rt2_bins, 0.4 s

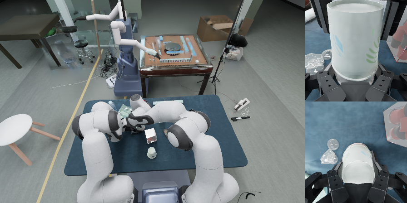R 519 152 99, -1 0 -100, -100 -8 1, 58. L 518 156 16, 26 -84 -47, -96 -29 0, 74. Camera -67 17 1117, 63 2 -78, 1 -100 -2

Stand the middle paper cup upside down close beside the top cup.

0 128 128 141 128 128 128 82 128 128 128 128 128 128 33
